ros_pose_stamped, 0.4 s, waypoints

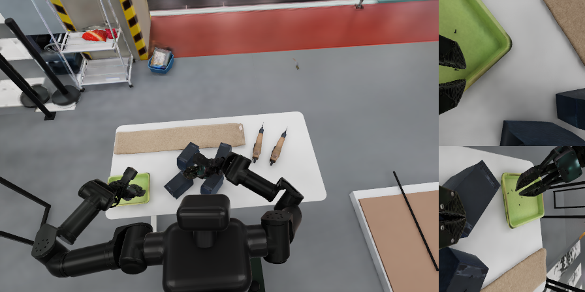R 419 116 130, 14 79 -60, 99 -17 1, 0. L 375 351 65, 36 -30 -88, -64 -76 0, 16. Camera -157 -48 1408, 50 -2 -87, -6 -100 -2
right_pose: {position: {x: 0.4192, y: 0.1162, z: 0.1297}, orientation: {x: -0.682, y: -0.577, z: -0.346, w: 0.287}}
right_gripper: {position: 0.0000}
left_pose: {position: {x: 0.3749, y: 0.3512, z: 0.0645}, orientation: {x: 0.912, y: -0.333, z: 0.226, w: 0.080}}
left_gripper: {position: 0.0165}

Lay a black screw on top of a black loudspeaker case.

right_pose: {position: {x: 0.4183, y: 0.1153, z: 0.1268}, orientation: {x: -0.684, y: -0.577, z: -0.342, w: 0.287}}
left_pose: {position: {x: 0.3730, y: 0.3649, z: 0.0273}, orientation: {x: 0.919, y: -0.318, z: 0.221, w: 0.077}}
left_gripper: {position: 0.0170}
